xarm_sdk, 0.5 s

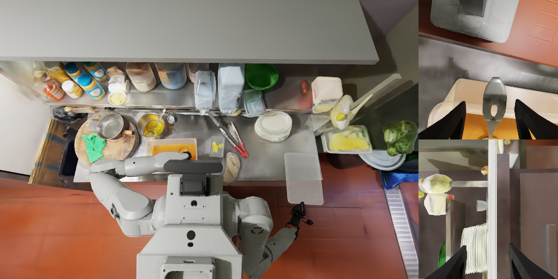R 55 -679 8, 89 -46 1, 1 -1 -100, 42. L 251 88 133, -18 4 -98, -22 97 8, 48. Camera 28 -48 1410, 33 0 -94, 0 -100 0
right.set_servo_cartesian([55.0, -678.8, 8.3, -89.2, 0.0, -117.6])
right.set_gripper_position(394)
left.set_servo_cartesian([250.6, 87.8, 133.3, 175.4, -9.8, -166.4])
left.set_gripper_position(457)

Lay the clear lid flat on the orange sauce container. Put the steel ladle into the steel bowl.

right.set_servo_cartesian([56.6, -678.6, 7.3, -90.1, 0.0, -117.7])
right.set_gripper_position(398)
left.set_servo_cartesian([246.0, 88.8, 130.3, 174.6, -10.7, -166.4])
left.set_gripper_position(468)
